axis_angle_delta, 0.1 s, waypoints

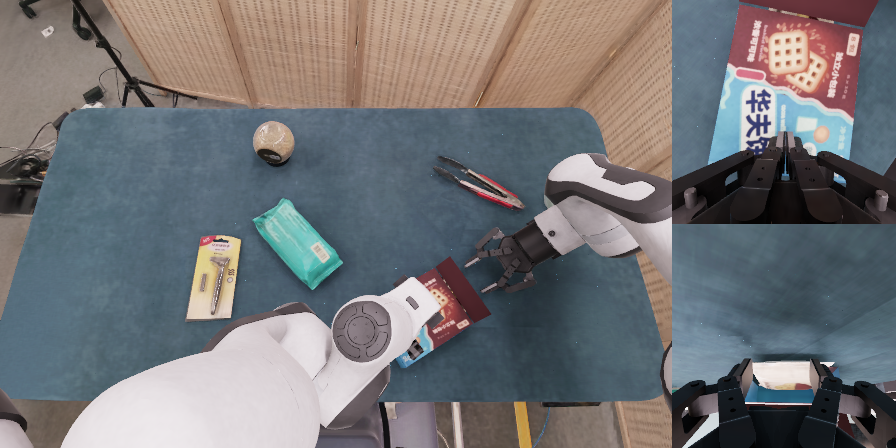R 467 -289 31, -42 64 -65, -83 -56 -1, 52. L 337 -117 70, 14 -28 -95, -72 -69 10, 1. Camera 247 2 837, 36 3 -93, 10 -99 0

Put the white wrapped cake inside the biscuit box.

right position: -0.7 -0.1 -0.4; rotation: -0.17 0.30 0.94 2.3; gripper: 4.4
left position: -0.1 0.3 -0.2; rotation: 0.45 0.30 -0.84 0.2; gripper: 0.0
